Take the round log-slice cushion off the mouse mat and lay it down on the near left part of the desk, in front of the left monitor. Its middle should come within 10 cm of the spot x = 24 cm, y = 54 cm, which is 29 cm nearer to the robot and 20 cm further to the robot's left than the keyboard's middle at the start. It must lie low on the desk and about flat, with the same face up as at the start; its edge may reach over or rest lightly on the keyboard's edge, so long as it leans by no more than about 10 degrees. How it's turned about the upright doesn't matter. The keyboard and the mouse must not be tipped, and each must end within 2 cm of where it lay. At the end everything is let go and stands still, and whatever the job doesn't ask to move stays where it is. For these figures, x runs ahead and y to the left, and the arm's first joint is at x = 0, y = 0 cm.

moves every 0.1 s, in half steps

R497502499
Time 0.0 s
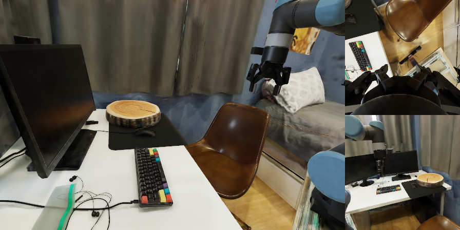C521 R586529401503600497599498510085

R488504498495496504500
R474508496488492507500
R459514491479486513500
R447518488475482517500
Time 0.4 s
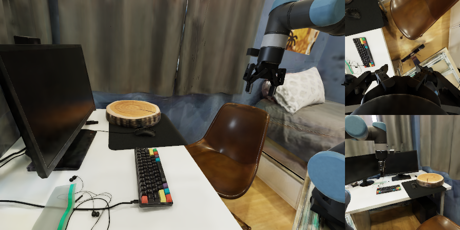C521 R581530400498599489599504515085

R436520486471478523500
R423518487467478529500
R413514489463478535500
R404510493461478540500
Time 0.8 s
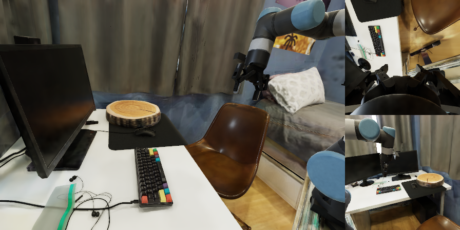C521 R567533398482593467593527526085

R396506496458478546500
R389502503461482551500
R384498514460486556500
R382494528464492559500
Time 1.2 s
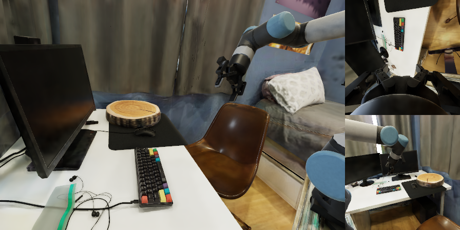C521 R547533399460572444576561525085

R381492543465498562500
R380492561469508565500
R384496579472516564500
R388502599478522561500
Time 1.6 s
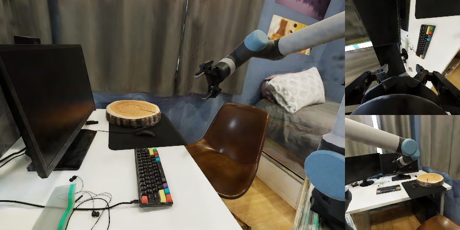C521 R528531408437544435550586510085

R396512615481530558500
R405524631486536554500
R415540644490544548500
R425554653495548541500
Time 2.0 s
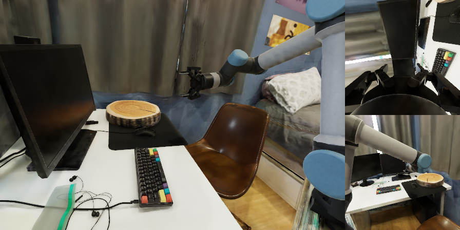C521 R508536434413509452514599494085

R438570658497552534500
R453584656498552527500
R467598655501552519500
R479608646505552511500
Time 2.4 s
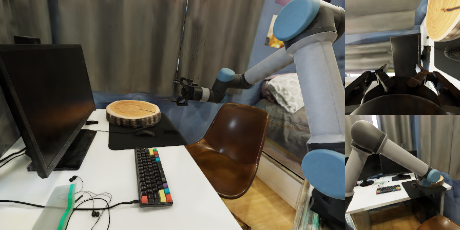C521 R499550462402494482495600492085

R490614636504550505500
R499616622504548500500
R508614607505544496500
R513608592504538494500
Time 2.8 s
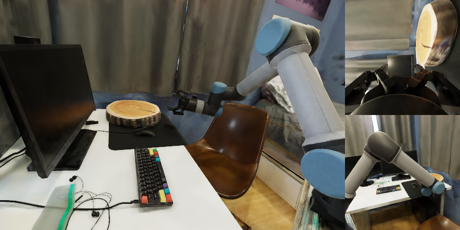C521 R499570483401494511493600498085

R515596576503532492500
R516582558503524492500
R514564540501518493500
R511542526500512496500
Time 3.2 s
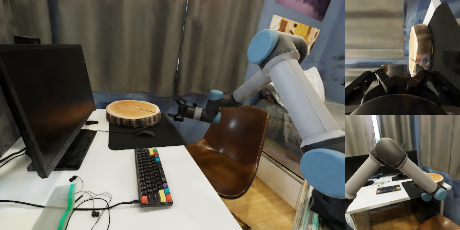C521 R501582493403497525497600501085

R507522512499506498500
R503510503
R502506499
R502506499
R502506499
R502506499
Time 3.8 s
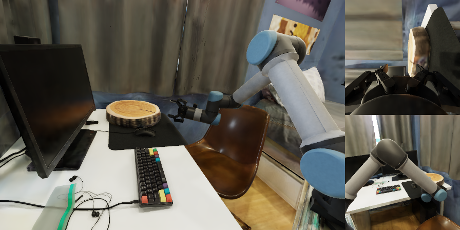C521 R501584494404498526498600501085

R502506499
R502504499
hold
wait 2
R499512503498500496495
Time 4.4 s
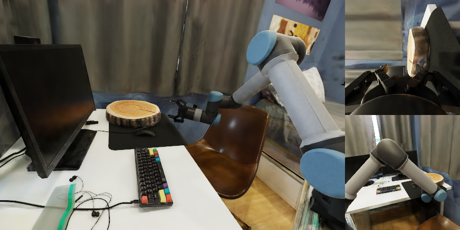C521 R501584494404498526498600500085

R497524503498500494495
R495528504498500494495
R493528503500500494493
R491528504499500492493
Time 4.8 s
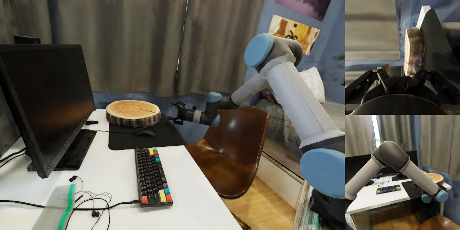C521 R501589495404502527502600499076

R488526503499500492494
R484524503499500492492
R479524502499498492492
R477522503499498492493
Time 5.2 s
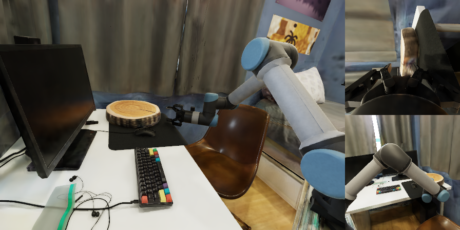C521 R499594496404508527508600498065

R474518505497498493492
R470514506499500492492
R470512506499500492494
R469508504
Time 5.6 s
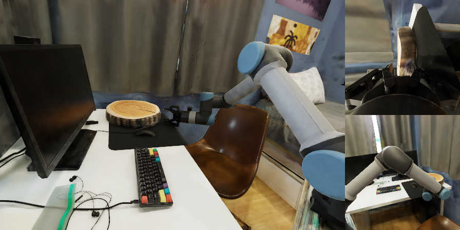C521 R495597497404513527512599497057

R467506503
R467504503
R467502505
R467500505
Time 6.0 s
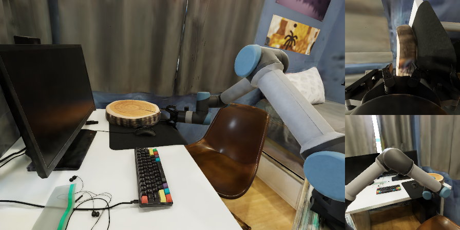C521 R490598498405513527513599497058

R467500505
R467500505
R467500505
R467498503
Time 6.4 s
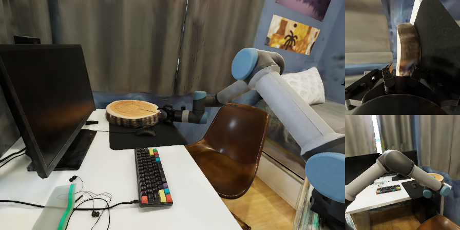C521 R485598500405513527513599497058

R468498502
R475498502
R479500502
R487500499500498500460
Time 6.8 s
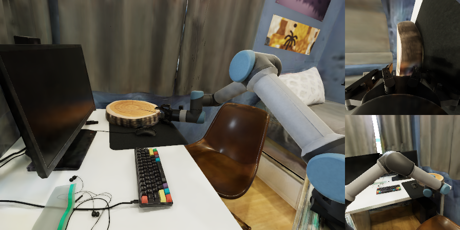C521 R481598501405514527513599497057

R490498498500498500460
R494498496500500500460
R494498496500500500460
R494498496501500502475
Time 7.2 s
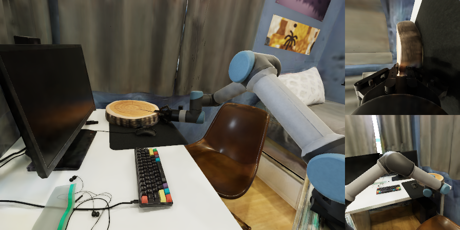C521 R481598501405514527513599497018

R494496496501498502481
R496496495500498500482
R497498497500498500483
R497498499500500500483
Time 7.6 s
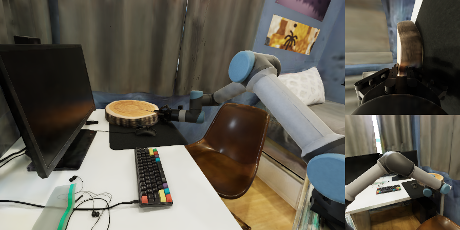C521 R481598501404513526513599497017

R497498499
hold
hold
hold
R502486499
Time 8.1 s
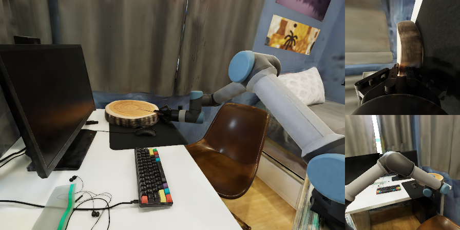C521 R480598500404513526513599497017

R504474498501500502490
R504470498
R510470498502500506490
R514470498502500506490
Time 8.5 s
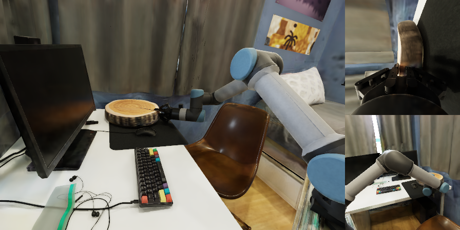C521 R481594499404512526511599497017

R516470497501500508490
R519472499502500506490
R524474496502502506490
R525478498
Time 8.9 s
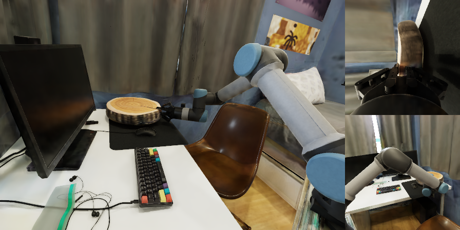C521 R484591497404509526508600497017

R527480497
R529482497
R527482497
R526484495
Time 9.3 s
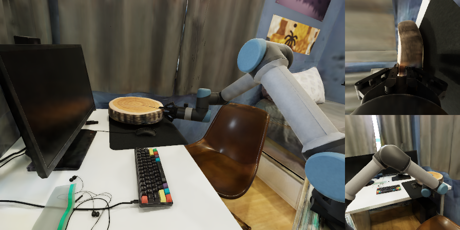C521 R488589496404508526508600497017

R529484497
R528486495
R529486497
R529486497
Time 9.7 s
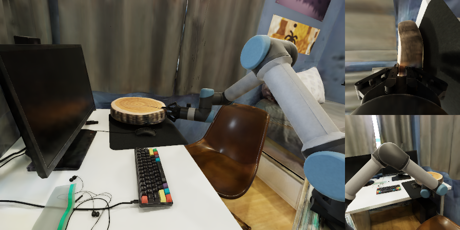C521 R492588494404508526508600497017

R529486497
R525484498502500504490
R523486497
R523486497502500506490
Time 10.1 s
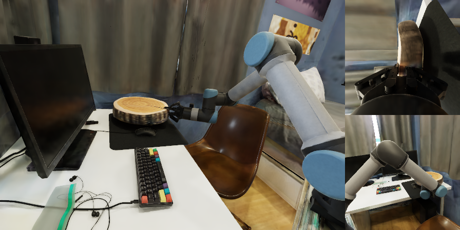C521 R497587492404507526506600497017

R521486498
R523482499504502505490
R527476497
R525478498502502506490
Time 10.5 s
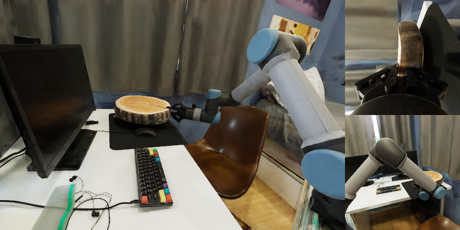C521 R500586490404505526505600498017

R520472500
R516468502502500506490
R514468503
R510480502
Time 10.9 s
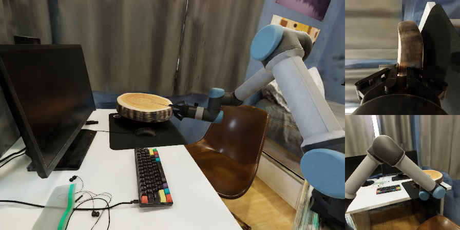C521 R502581489403502526502600499017

R504488505
R505492507
R503492507
R503492507
R502492506
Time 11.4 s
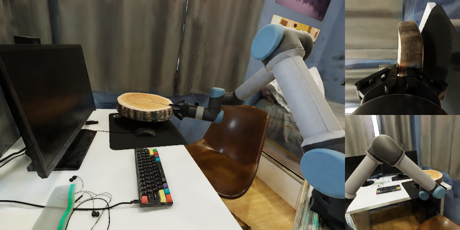C521 R503581489403502526502600499017

R502494506
R502496504
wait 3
R498500486500498500490
R491500443500488500490
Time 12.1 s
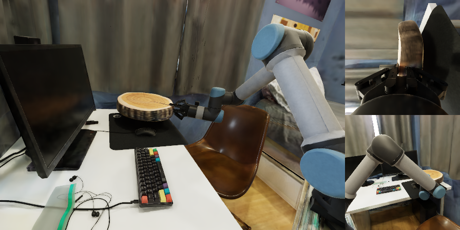C521 R503580488403502525502600499017

R484500379501474502490
R480500309501460502490
R487502252499448503490
R504502204499438503490
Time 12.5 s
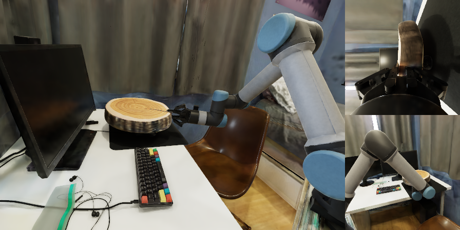C521 R501580454400501501501600500017

R505500296501458502490
R523500276500454500490
R547500240500446500490
R545502266500452500490
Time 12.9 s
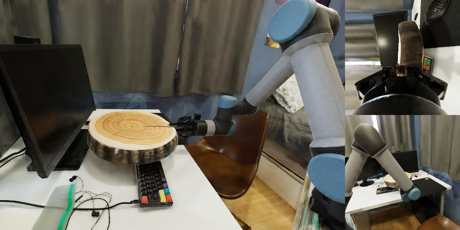C521 R506580410405500469500600500017

R565500267500452500490
R589500246500446500490
R582502272500452500490
R594500289502454499490
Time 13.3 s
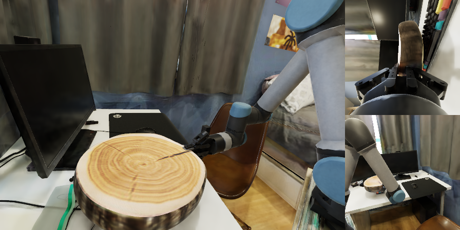C521 R519580372417500444500600500017

R610500291501454497490
R601500312499458498490
R595500345499464498490
R594500361500466500490
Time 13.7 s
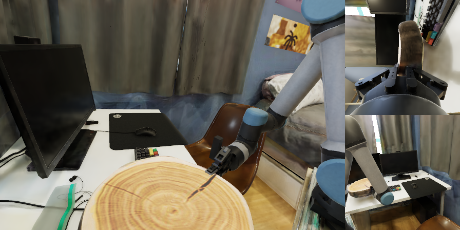C521 R537580340433501425500600501017

R612500338501462497490
R573500400499474498490
R535500455499488498490
R510500487
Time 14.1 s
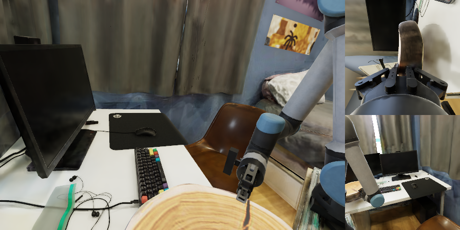C521 R549580323445502417501600502017

R504502494
R502500495
R502500495
R502500495
hold
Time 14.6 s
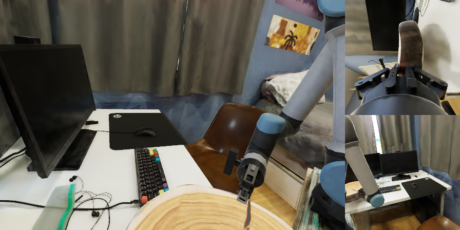C521 R550580323445502416501600502017

hold
hold
R490504498
R479508496
R469510493
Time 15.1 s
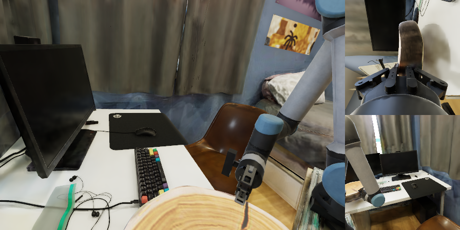C521 R547581322445502416501600501017

R469512493
R469514493
R472516495
R472516496
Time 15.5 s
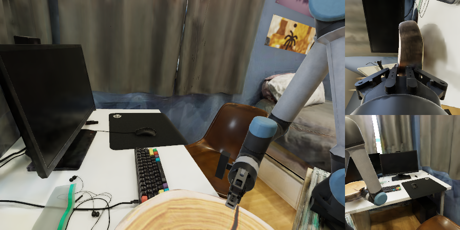C521 R542583321445502416501600501017

R474518496502502499490
R474520496
R477522497504500498490
R480522498
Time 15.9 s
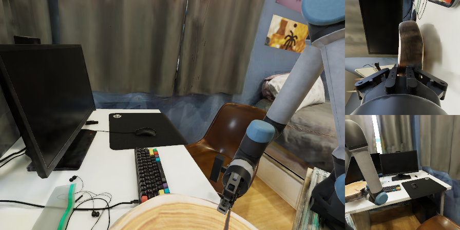C521 R538587320445503416501600503017

R484520498503500497490
R486518497
R488518498503500497490
R491518499
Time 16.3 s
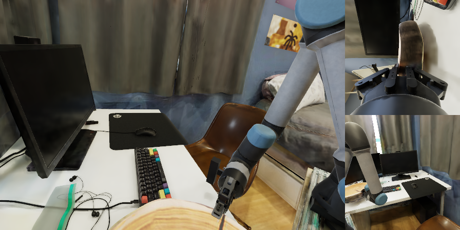C521 R536590320445505417503600505017

R493516499503500497490
R494514500
R493514499503500497490
R496514500
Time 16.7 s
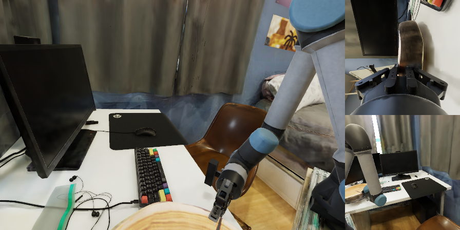C521 R534593320445507417504600506017

R497510499504500498490
R498508501
R498508501504500498490
R497510499
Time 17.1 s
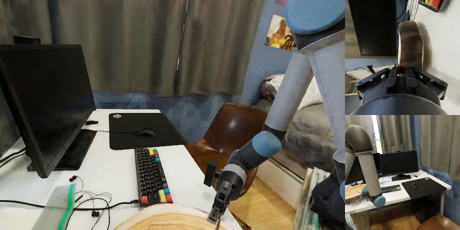C521 R534594320445509417505600508017

R499510498
R499508498501500497490
R500506500
R500506500
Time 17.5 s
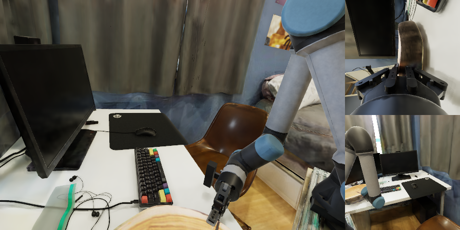C521 R534595320445511417506599509017

R500508500502500499490
R500508500
R500506500
R500506500501500497490
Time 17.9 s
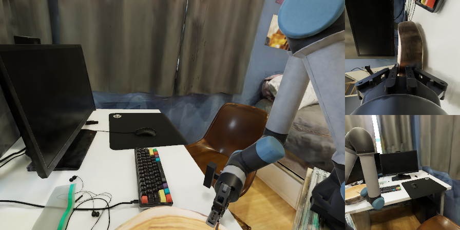C521 R534596320445512417506599510017

R500506500
R500508500503500497490
R502508499
R501508497
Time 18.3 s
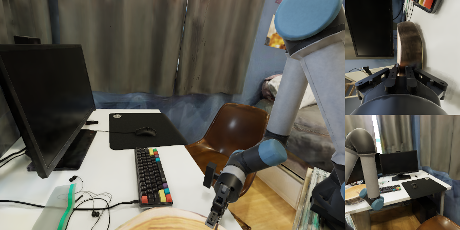C521 R534597320445513417507599511017

R501506497
hold
hold
hold
hold
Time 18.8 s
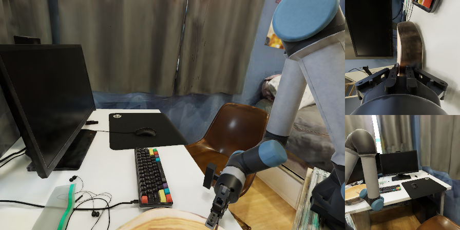C521 R534598320445513417507599511017

R500500500502500499539
R500500500502500499539
R500500500500500500539
R500500500500500500528
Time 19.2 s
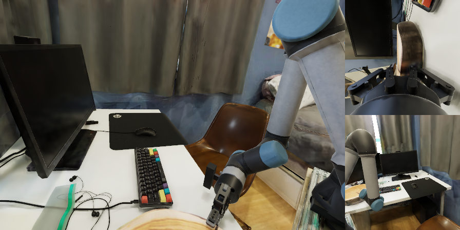C521 R534598319446514417508599512046

R500500500500500500516
hold
hold
hold
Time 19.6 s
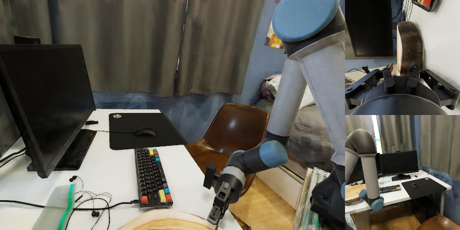C521 R534598319446514417508599512056

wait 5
R506498510
R513498521
R517498530
R511498521
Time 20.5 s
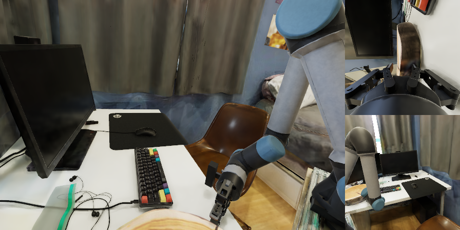C521 R536598322446514417508599511056

R511496521
R512496523
R516496532
R509496522
